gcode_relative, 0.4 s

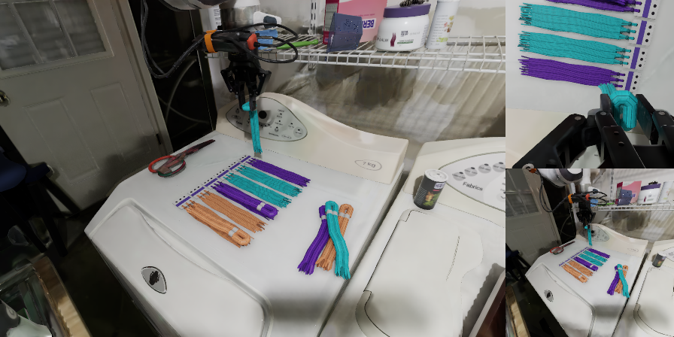R 654 -43 210, -2 -1 -100, -16 99 0, 30. Camera 194 -488 446, 59 58 -57, 66 -75 -8

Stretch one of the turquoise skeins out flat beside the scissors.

G91 G1 X14.2 Y90.9 Z-11.9 A0.0 B-0.4 C-5.3 S0.0
